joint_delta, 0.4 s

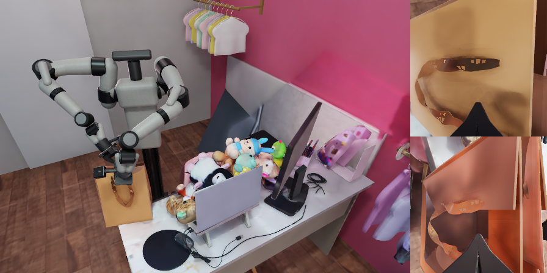R joints -92 75 -111 -132 23 11 -15, 344 -96 277, 34 51 -79, 92 0 39, 0. L joints -78 9 -75 -73 42 52 -74, 431 -83 271, -49 -33 -80, -85 -2 53, 0. Torso joints 681. Base. Camera 1248 147 1013, -81 13 -56, 16 99 0

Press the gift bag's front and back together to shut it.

R439602455470462460433500 L450563500466498481449500 B500500500
